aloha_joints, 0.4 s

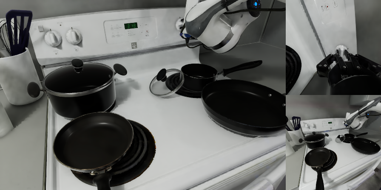R joints -9 38 21 -95 33 211 68, 862 -6 216, 94 -9 -32, 28 -31 91, 31. Camera 201 574 390, 74 -41 -54, -49 -87 -2
[-0.164, 0.661, 0.366, -1.666, 0.572, 3.681, 1.186, 0.35]

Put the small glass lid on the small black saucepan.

[-0.170, 0.651, 0.370, -1.680, 0.570, 3.679, 1.189, 0.39]
